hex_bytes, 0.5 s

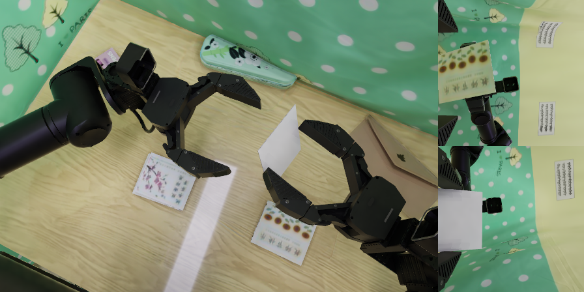R 90 501 131, -78 -3 62, 61 14 78, 88. L 54 517 142, 89 -19 -42, -43 0 -90, 108. Camera 765, 0 97 25, 100 0 0

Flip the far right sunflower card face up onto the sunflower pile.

8D67D0830A0DBA07594848407C58E27B3BAD80C00C
